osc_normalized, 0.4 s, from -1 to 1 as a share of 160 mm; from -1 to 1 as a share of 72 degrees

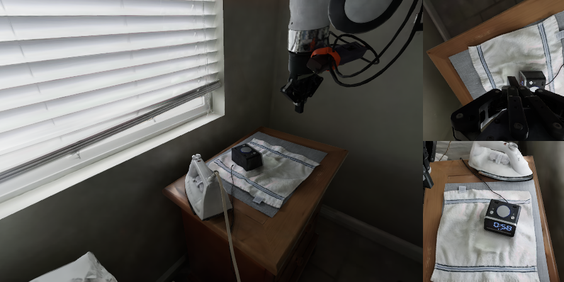R 506 -40 261, 3 -19 -98, 43 89 -16, 0. Camera 313 563 479, 59 -66 -47, -76 -65 -5

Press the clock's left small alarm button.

[0.273, 0.025, -0.212, 0.012, -0.006, -0.150, 1.00]
